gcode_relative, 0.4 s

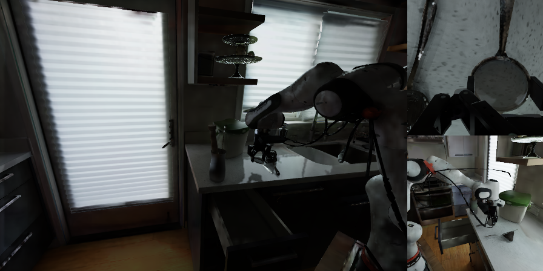R 568 -184 59, 1 -1 -100, 39 92 0, 66. Camera 57 620 475, 76 -58 -29, -60 -80 3

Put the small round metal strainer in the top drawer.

G91 G1 X0.0 Y0.0 Z0.0 A0.2 B0.1 C0.1 S26.1
